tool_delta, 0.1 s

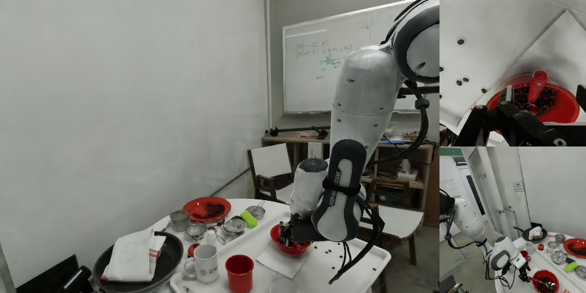R 233 528 714, 0 94 35, -100 -1 2, 70. Camera 628, -2 24 97, 100 7 0

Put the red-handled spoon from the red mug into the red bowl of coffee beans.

R495495448501502500513
